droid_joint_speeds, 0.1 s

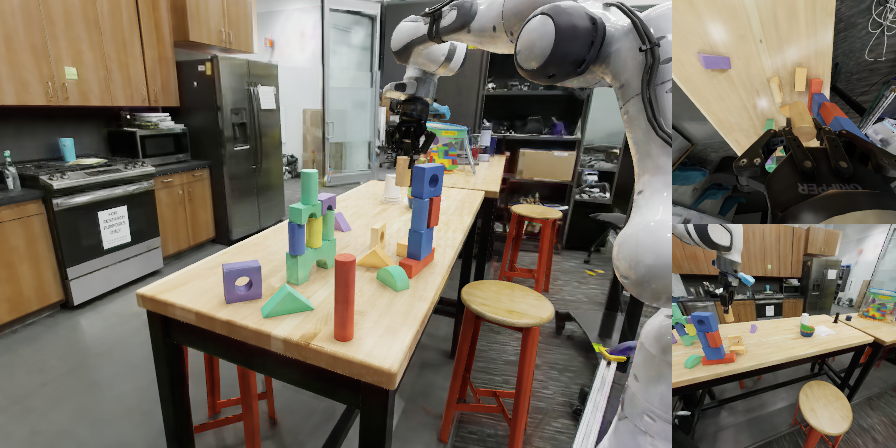R joints -34 28 1 -68 12 89 -126, 590 -318 251, 0 24 -97, -100 -3 -1, 39. Camera 88 582 399, 60 -74 -30, -77 -63 1

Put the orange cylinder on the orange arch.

[-0.04, -0.03, -0.02, -0.37, 0.00, 0.33, -0.13, 1.00]
